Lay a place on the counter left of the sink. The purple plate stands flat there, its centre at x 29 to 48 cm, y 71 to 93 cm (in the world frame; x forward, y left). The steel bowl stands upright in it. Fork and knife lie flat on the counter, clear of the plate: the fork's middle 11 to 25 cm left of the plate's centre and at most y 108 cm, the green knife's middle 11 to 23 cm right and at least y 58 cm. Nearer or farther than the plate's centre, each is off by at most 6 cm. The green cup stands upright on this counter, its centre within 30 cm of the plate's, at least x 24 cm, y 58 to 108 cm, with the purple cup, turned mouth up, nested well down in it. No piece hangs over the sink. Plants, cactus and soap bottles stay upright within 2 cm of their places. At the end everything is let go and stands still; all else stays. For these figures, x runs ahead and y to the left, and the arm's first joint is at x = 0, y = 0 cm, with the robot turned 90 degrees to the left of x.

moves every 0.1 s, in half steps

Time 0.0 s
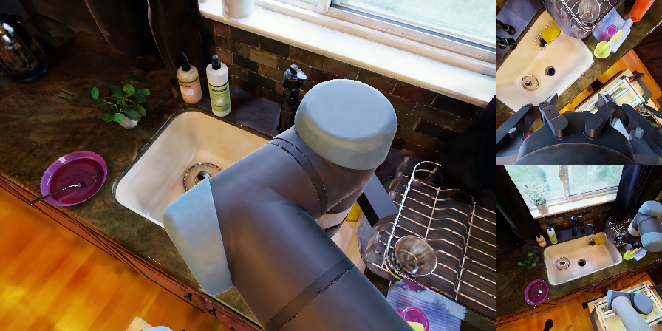C557 R516621290500600500530500405085

R507510498500502497460
R515518498500506494460
R534542493497512489460
R546560490496518486460
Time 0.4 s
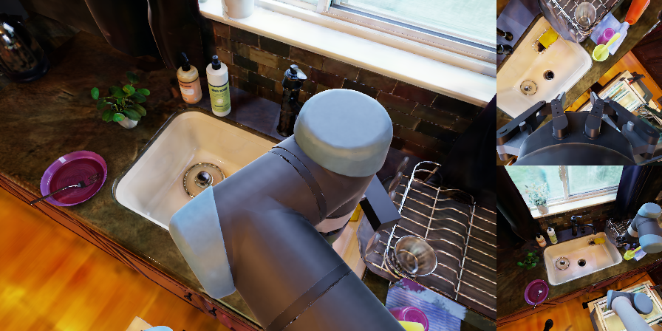C557 R520625290505600500526498403049

R566590487496524478471
R578604485496530475479
R588616483494534471489
R590616481494534471500
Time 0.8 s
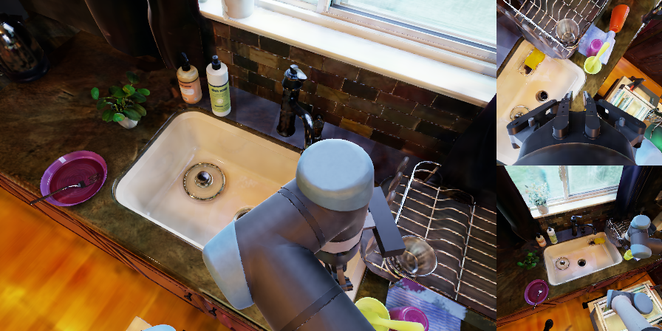C557 R535643288521598495507493400024

R587616481494532471500
R585614480493532472500
R570598482495528476500
R557582484496524480500
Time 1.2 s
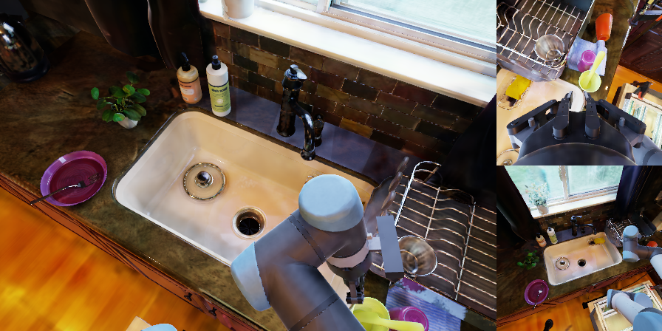C557 R550661285536592487487491401024

R535554488497514489500
R524540492495510493500
R508520494
R501514496
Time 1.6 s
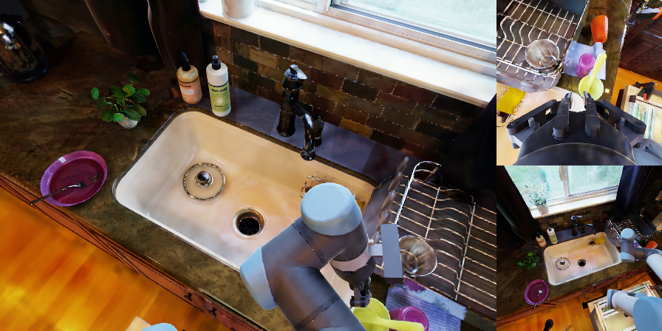C557 R554667284540590483481490402024

R496506496
R496506496
R496506496
R496506496
R496504499
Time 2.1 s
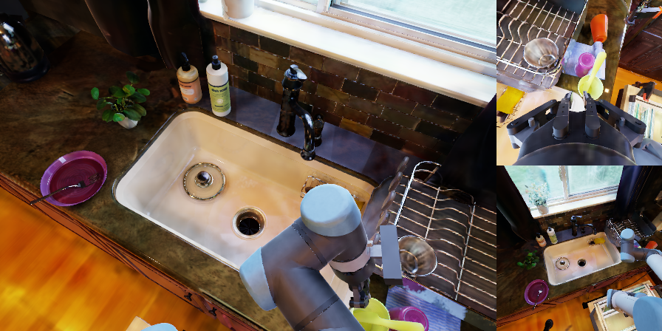C557 R554668284540590483481490402024

hold
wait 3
R506508497
R510516495500502500500
R518536492500504500500
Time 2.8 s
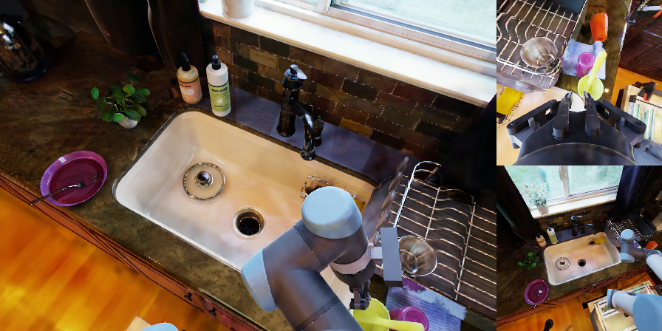C557 R555670283540590482480490403024

R525550490503506500500
R526556489
R525550490
R518540492
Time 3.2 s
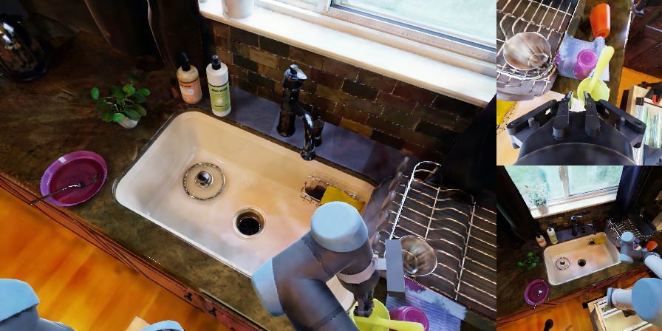C557 R559678281539590482478491403024

R517534493
R512526495
R511524497
R504514498
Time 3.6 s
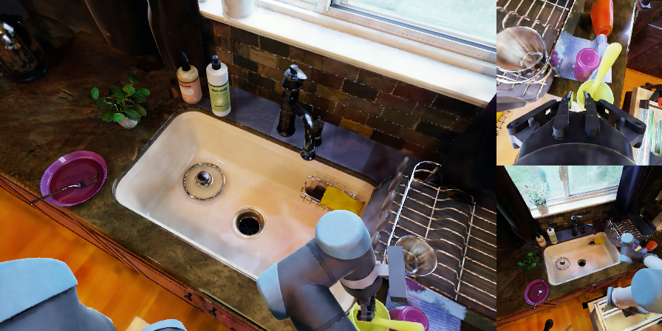C557 R561683280539590482478491403024

R503508500
hold
hold
hold
R501500501500500500476
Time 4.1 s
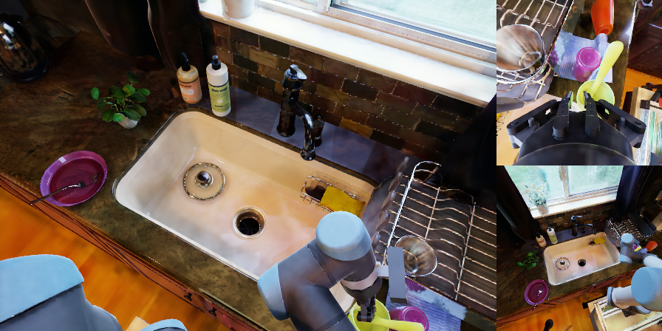C557 R561684280539590482478491403023

R501500501500500500476
R501498501500500500477
R501498501500500500492
R500498500500500500493
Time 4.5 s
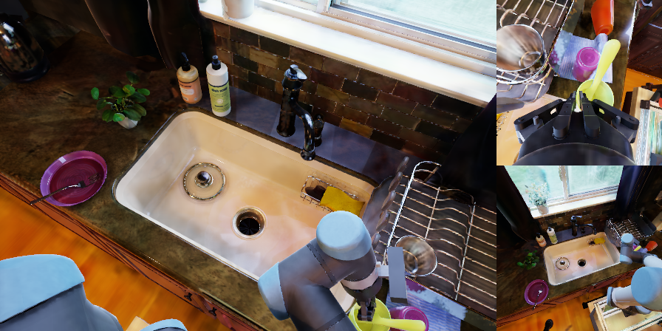C557 R561684280539590482478491403007

R500498500500500500493
R499488501500500500493
R497480500
R492454503
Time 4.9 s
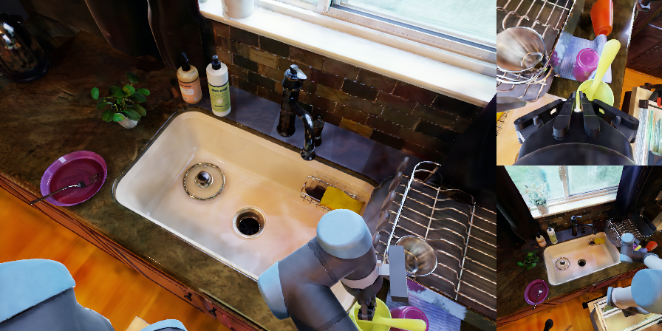C557 R561682280539590482478490403007

R486434504
R478424510
R472428510
R475448510
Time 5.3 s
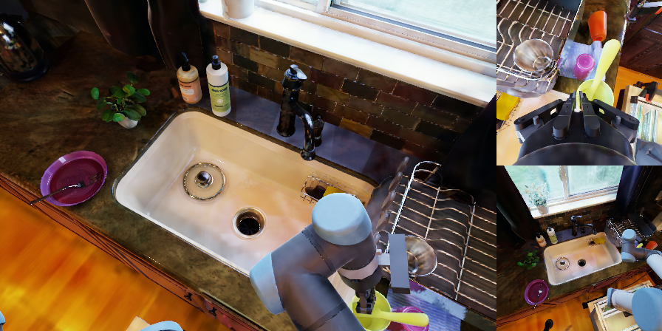C557 R557670282539591482478490403007

R483462507
R494482503
R499490501
R500496500
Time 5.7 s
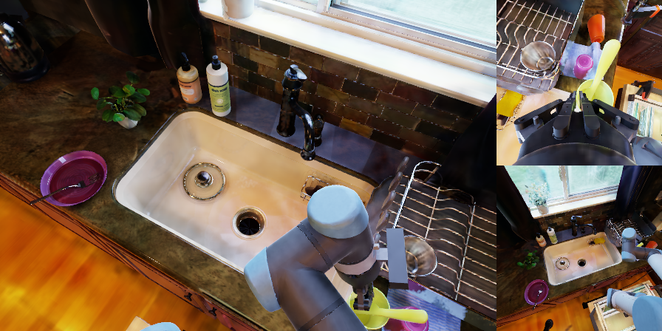C557 R555667282539591482478491403007

R500496500
hold
hold
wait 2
R490494508500496500494
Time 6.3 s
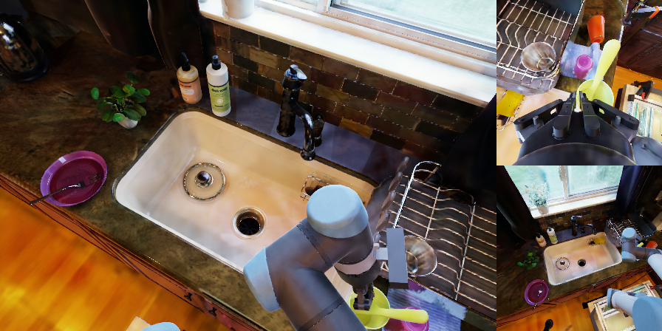C557 R555666282539590482478491403007

R478490515500492500494
R451480534500482500494
R430474548500474500494
R400468566500464500494
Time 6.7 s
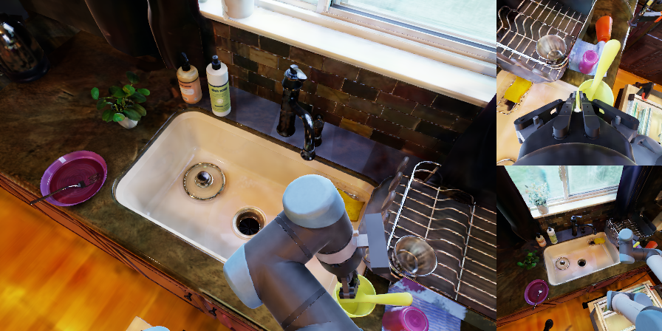C557 R546662289541590487490490401006

R385468577500458500494
R371470583500454500494
R370474582500452500494
R365482581500452500494
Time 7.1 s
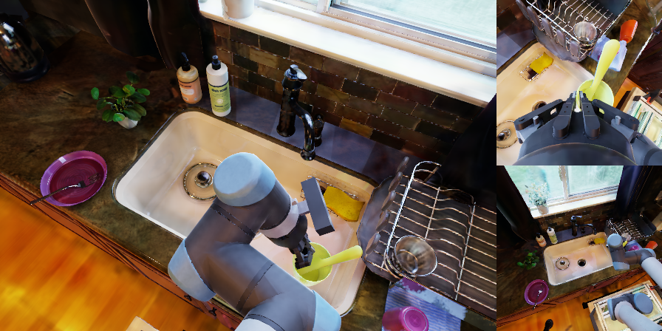C557 R523657303543590499518490402006

R364488579500454500494
R364496579500454500494
R364500577500454500494
R364502577499454501494
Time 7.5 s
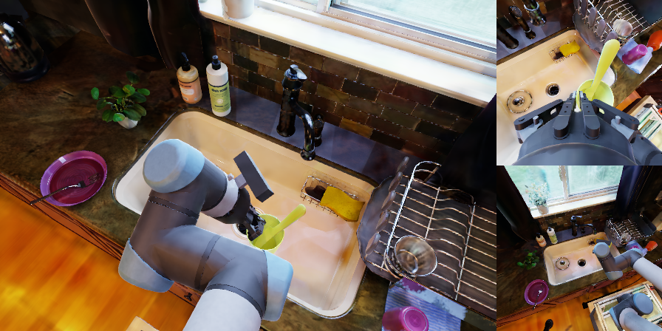C557 R499656317542590512545490411006

R362502578499454501494
R361502580500454500494
R361504580500454500494
R361502577500454500494
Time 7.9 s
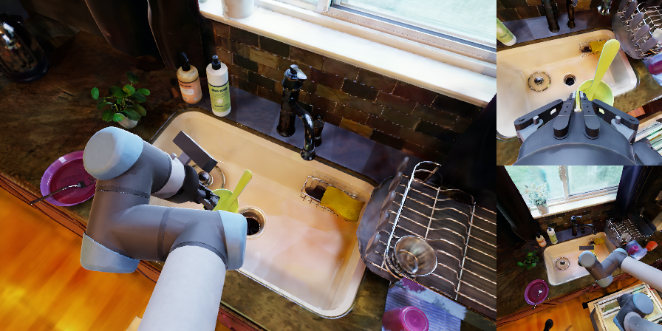C557 R474656331537590523569490428006

R362502578499454501494
R361502577500452500494
R361502580500454500494
R361504577500454500494
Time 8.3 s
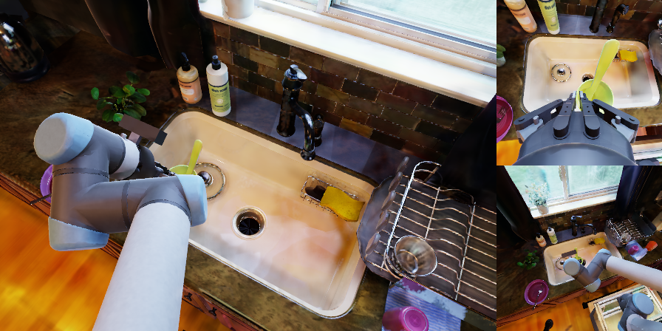C557 R449656345529590533587490451006

R361504577499454501494
R361504577499452501494
R360502578500454500494
R360504578500454500494
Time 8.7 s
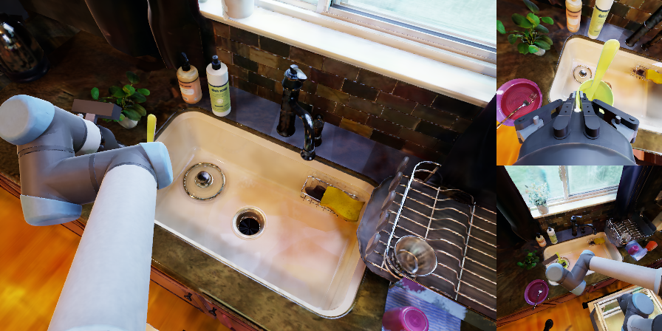C557 R424656359518590539597490478006

R360504575500454500494
R361504577500452500494
R360504575500454500494
R361506577500454500494
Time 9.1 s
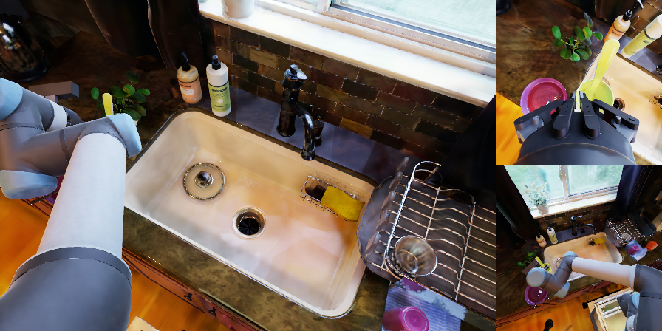C557 R399655373506590543599490507006

R360506575499454501494
R365512581499452501494
R369518586499452499494
R379530596499452499494
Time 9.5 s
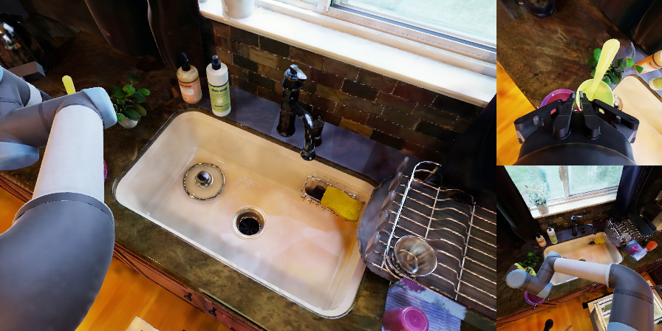C557 R375657388493590543593490536006

R384536602499452499494
R395546610499452501494
R401552613500454500494
R418562603500460500494
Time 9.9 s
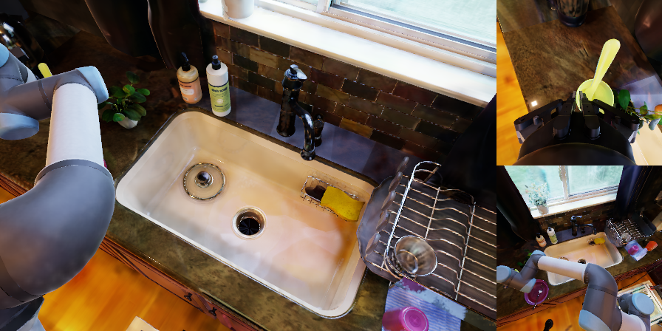C557 R356664408481590539579490561006

R428568592499466499494
R456576558497478500494
R478578534497490500494
R498572511
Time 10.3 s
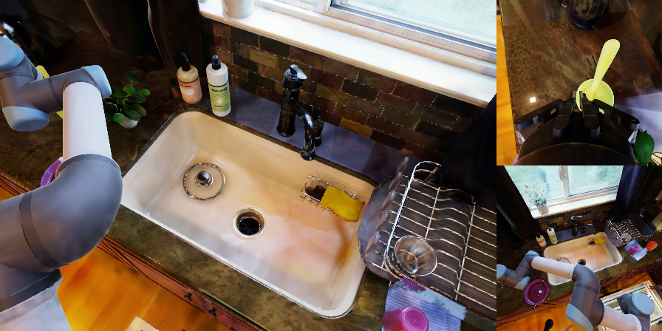C557 R348675418476590536570490570006

R499560510
R502546504
R501538501
R503526500
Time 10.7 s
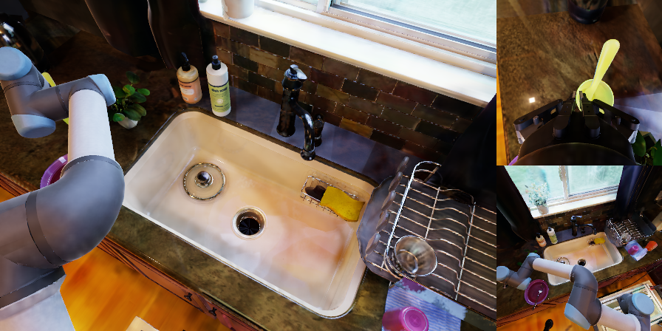C557 R348682419476590536571490570006

R503518500
R501514499
R501512499
R503512500
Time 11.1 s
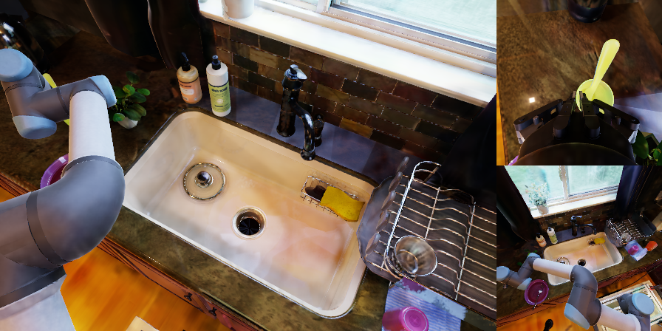C557 R348683419476590536571491570006

R501508499
R501506499
hold
hold
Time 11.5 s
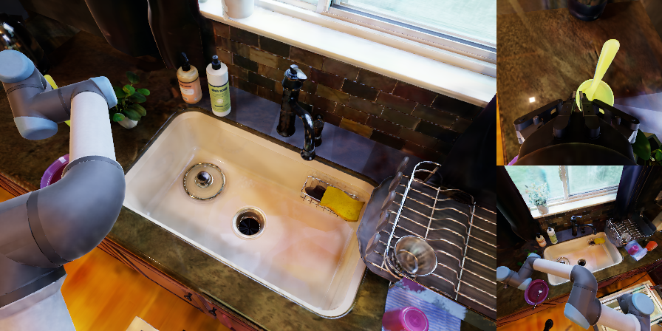C557 R348684419477590536571491570006

hold
R500500500500500500520
R500500500500500500520
R500500500500500500520
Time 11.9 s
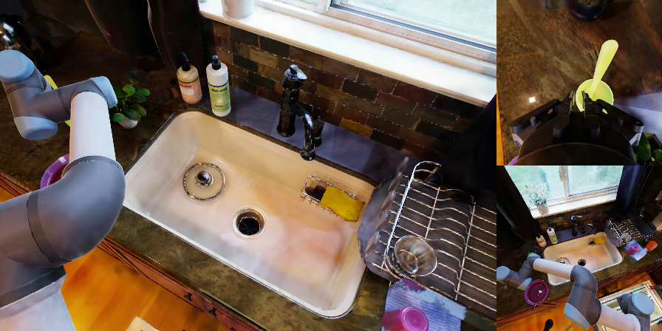C557 R348684419477590535571491570021

R500500500500500500510
R504488496
R505476491
R514448475501496499500
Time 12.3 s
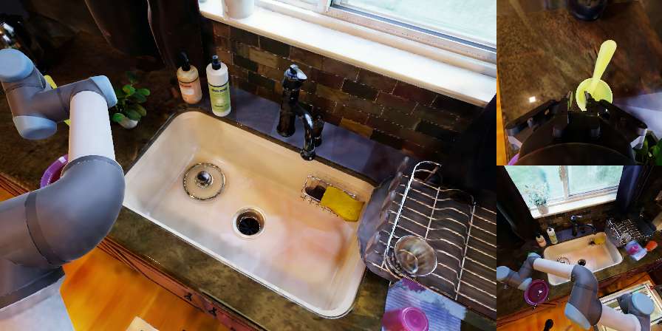C557 R349682418477591535570491570026

R521428462500494497500
R534432420496470486500
R541448392493448475500
R545470363491426465500
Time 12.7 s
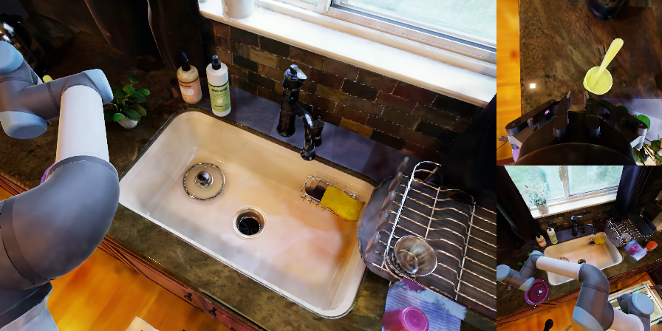C557 R355672403479594528552487584026

R544478359491420462500
R543486353491418462500
R546486353491418462500
R545494357491416459500
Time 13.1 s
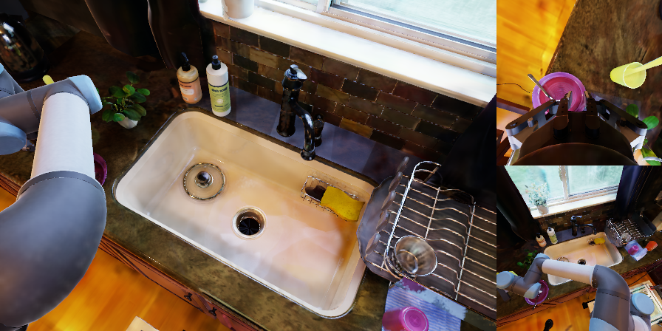C557 R363671377492599514501486599026

R544500362491414459500
R532526399491424462500
R522546434491434468500
R509550475496454478500
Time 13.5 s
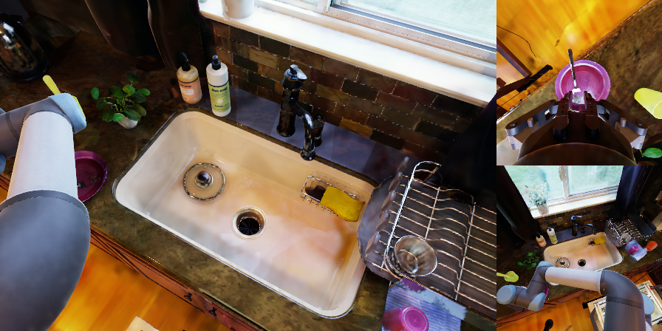C557 R368677360509599508454497589026

R505540486496468486500
R500520497498486493500
R500508497498494496500
hold
